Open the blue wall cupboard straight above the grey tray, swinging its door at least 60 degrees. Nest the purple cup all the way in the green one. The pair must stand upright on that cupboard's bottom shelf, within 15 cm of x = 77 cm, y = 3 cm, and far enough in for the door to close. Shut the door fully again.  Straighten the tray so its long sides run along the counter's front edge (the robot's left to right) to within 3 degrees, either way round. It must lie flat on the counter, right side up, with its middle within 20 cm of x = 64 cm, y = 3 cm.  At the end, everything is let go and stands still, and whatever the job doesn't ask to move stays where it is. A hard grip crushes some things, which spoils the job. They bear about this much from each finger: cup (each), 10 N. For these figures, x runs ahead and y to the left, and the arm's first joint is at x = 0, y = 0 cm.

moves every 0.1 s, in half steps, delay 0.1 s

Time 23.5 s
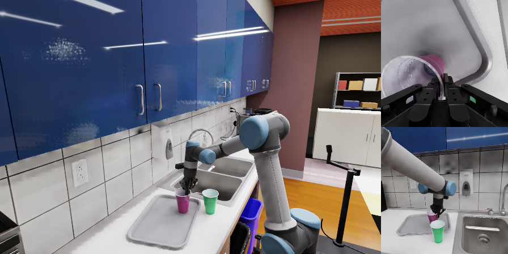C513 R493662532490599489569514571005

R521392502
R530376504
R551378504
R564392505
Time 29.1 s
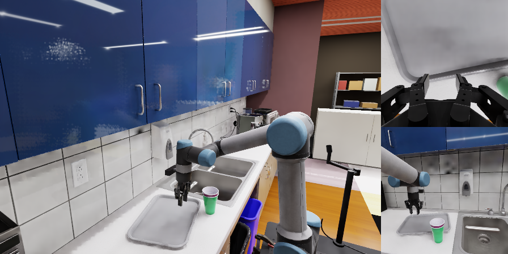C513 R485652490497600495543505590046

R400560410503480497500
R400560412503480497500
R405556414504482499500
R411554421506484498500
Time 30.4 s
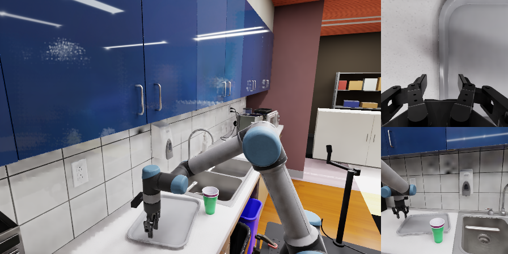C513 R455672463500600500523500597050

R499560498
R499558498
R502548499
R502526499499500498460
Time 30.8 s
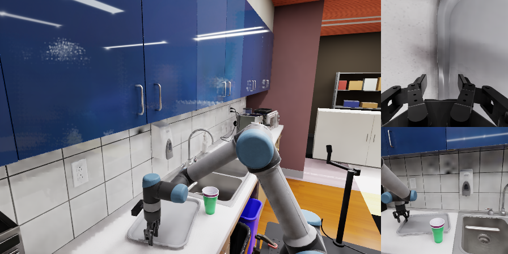C513 R455681463499600500523500597050

R501512498499500498460
R501502498499500498460
R502504499500500500467
R502502499500500500483
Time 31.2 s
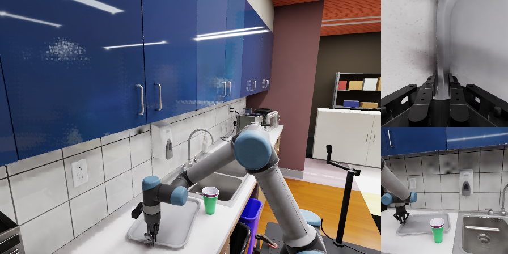C513 R455683463500600500523500597017

R500504500500500500483
R500500500500500500483
hold
hold
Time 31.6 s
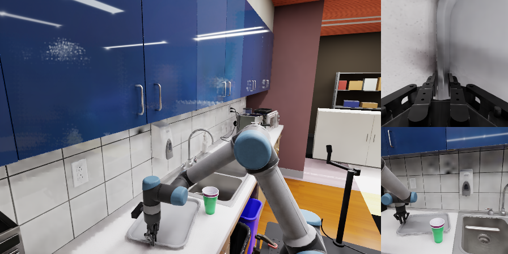C513 R454683463499600500523500597017

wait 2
R489500505500504500490
R477500508499508498490
R459500516499514498490
R450500520499518498490
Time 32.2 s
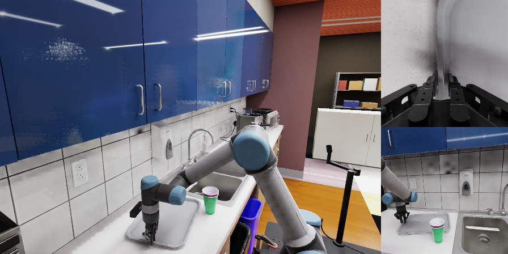C513 R452683463500600500526500597017

R444502524500520500490
R444502524500520500490
R447502525500520500490
R447502525499520498490
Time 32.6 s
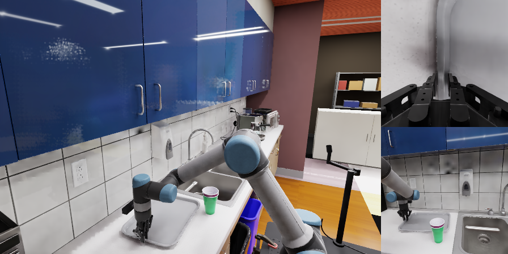C513 R442683467500600500538500593017

R458502520499516498490
R467504515500512500490
R484504511
R493504506
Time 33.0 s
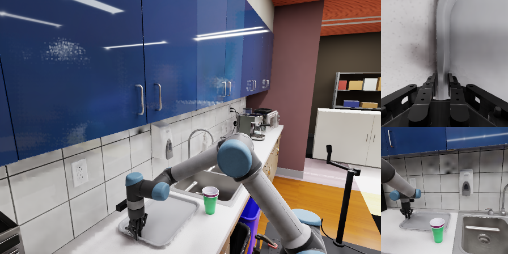C513 R435683470500600500546500589017

R499502504
hold
R499502502500500500523
R499502502500500500523
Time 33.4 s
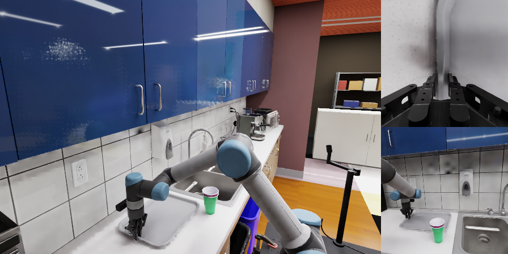C513 R434683471500600500546500589017

R499500502500500500523
R499500502500500500513
hold
hold
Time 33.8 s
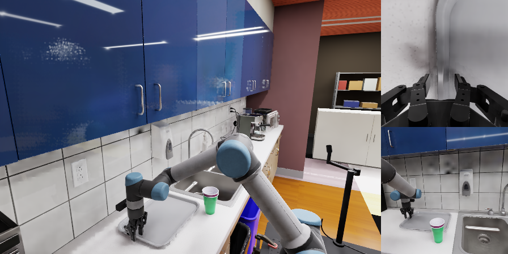C513 R434683471500600500547500589040

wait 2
R500478500
R500456500
R502410499503500503500
R504378501504502507500
R514352504514508527500
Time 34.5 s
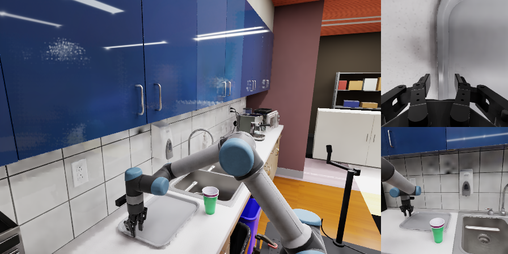C513 R435674471500600500547500588040

R521350509523514544500
R532350512533520559467
R537354513535522565467
R540358510536524569469
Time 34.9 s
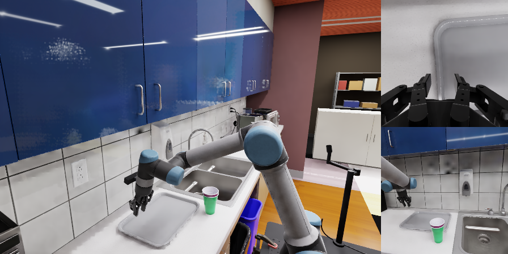C513 R439648473474595516555501584030

R540358510536522569485
R538362508538522568500
R538364508538520568500
R533372507536518569500
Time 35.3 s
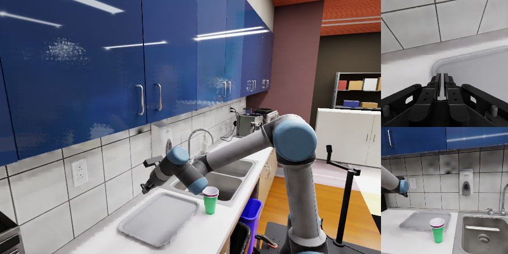C513 R445624476441569543564508576007

R531378508536516569500
R526388505536514571500
R522396504536512571500
R518406503538508568500
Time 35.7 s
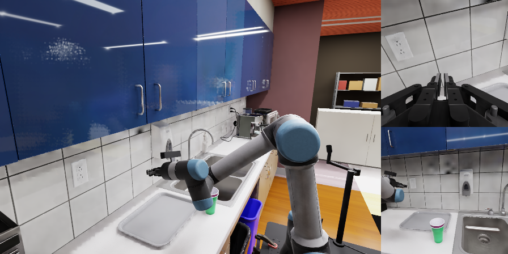C513 R450602478425525561566520573007

R513412503538506568500
R511416503538506568500
R511416501538506570500
R513418503538506568500
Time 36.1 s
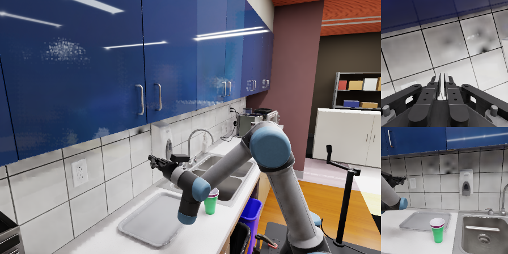C513 R453585479428475565558530576007

R513418503538506568500
R513420503537506566500
R511422503537506564500
R509442502528504548500
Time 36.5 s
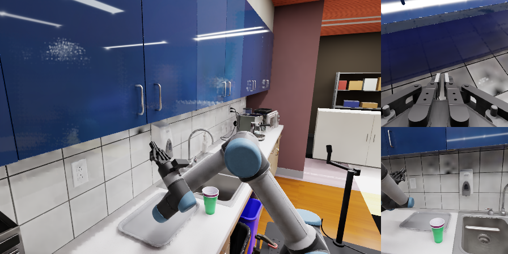C513 R455570480451433556546534582007

R507460502520502536500
R504482501509500516500
R502492501504500507500
hold
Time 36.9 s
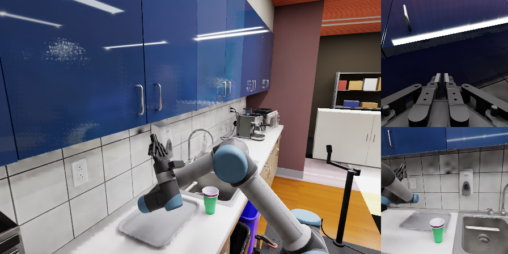C513 R456563480467418548541533585007

hold
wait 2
R497482511
R492466525
R486440547
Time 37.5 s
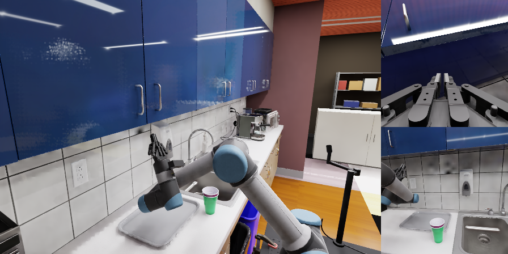C513 R456562481467418547541533585007

R483424559
R490420546
R499426525
R509432504
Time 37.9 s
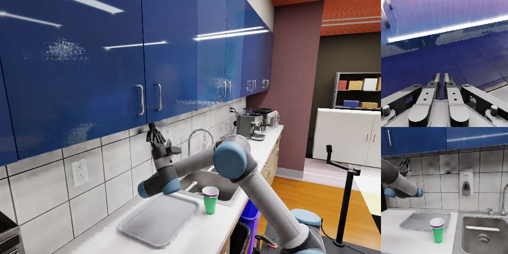C513 R453550490467419548541533585007

R512434497
R518454491
R521470488
R525486485
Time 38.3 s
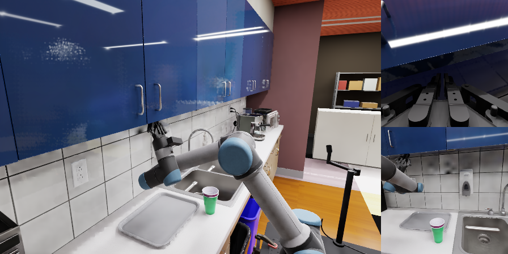C513 R454541490467419548541533585007

R527490484
R533494483
R536494480
R549492474
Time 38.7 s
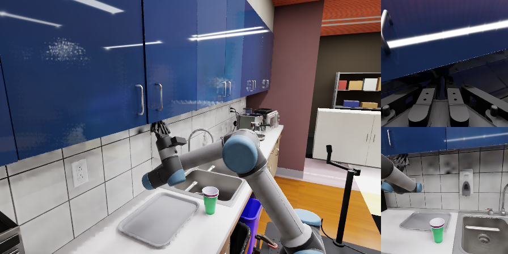C513 R459541488467419548541533585007

R558494471
R580494465
R592494464
R605492467
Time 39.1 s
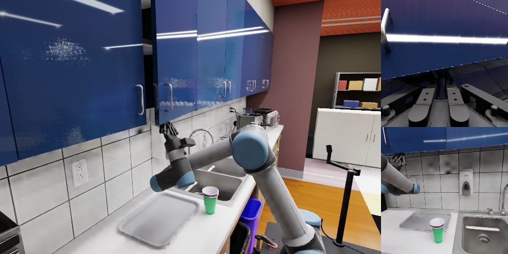C513 R470541483467419548541533585007

R608494472
R612494479
R614494485
R613494495
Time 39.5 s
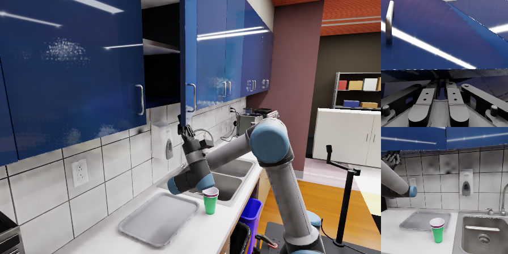C513 R489541479466419548541533585007

R611496504
R606496516
R604496523
R597496533
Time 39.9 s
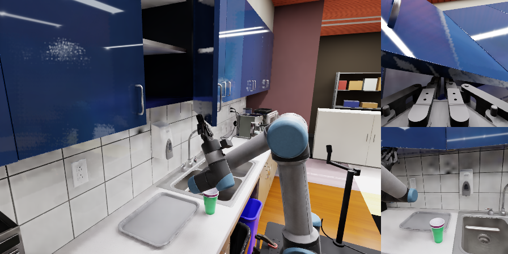C513 R508541480467419548541533585007

R593498536
R585498543
R581498544
R572498548
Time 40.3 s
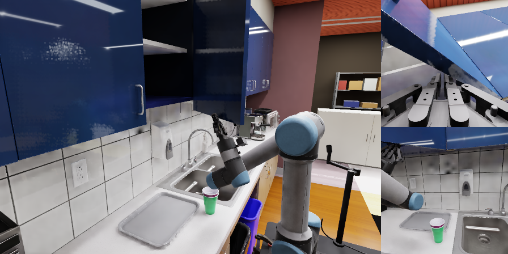C513 R525541488467418547541533585007

R565500548
R555500547
R550500546
R543498544
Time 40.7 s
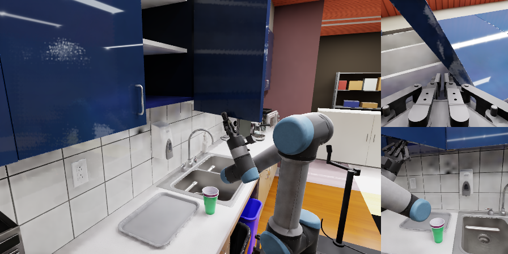C513 R536541497467418547541533585007

R539500543
R531500537
R528500532
R522498527
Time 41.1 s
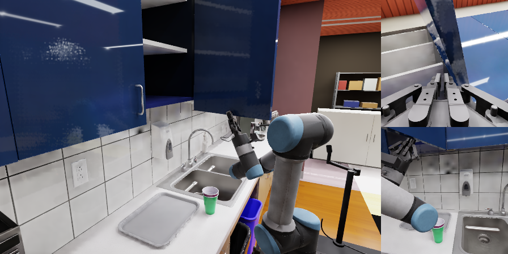C513 R543541505467418548541533585007

R520498526
R514498521
R512500520
R507500510
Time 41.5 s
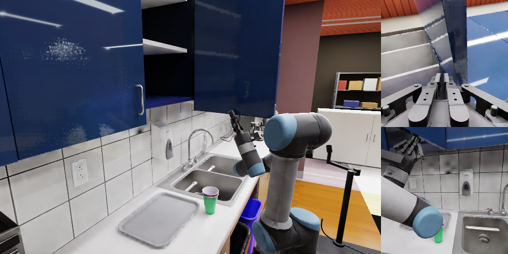C513 R546541510467418547541533585007

R503500503
hold
hold
hold
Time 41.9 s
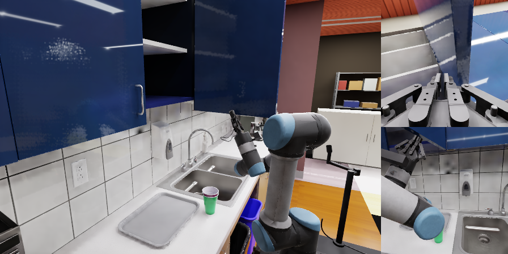C513 R546541511467418547541533585007

hold
R490518494496504495500
R480536487492508488500
R459572478483516476500
R444596472477522469500
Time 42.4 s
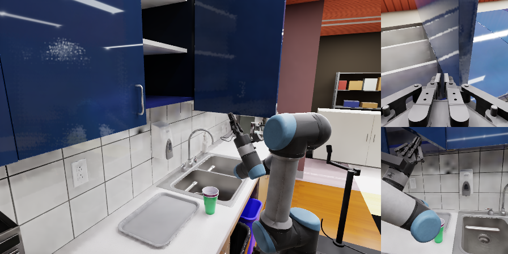C513 R544545509465422551545534583007

R433622469467528457500
R432632471461530449500
R435638477453530443540
R436638480450530441540
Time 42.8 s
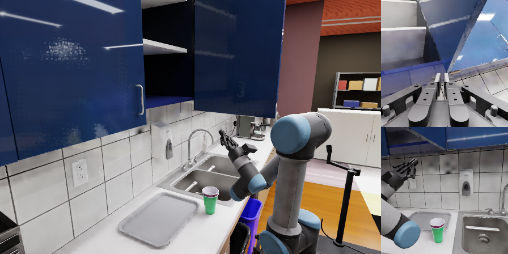C513 R532567504457446572568534565007

R439638482448532442540
R440640479448532442540
R444642478449532444540
R447642480451530443538
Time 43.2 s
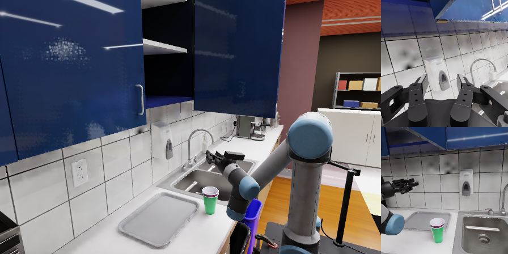C513 R521592500462490592589522539053

R471646492458524454525
R493650504463520463513
R526650520473512476500
R544646529479506485500
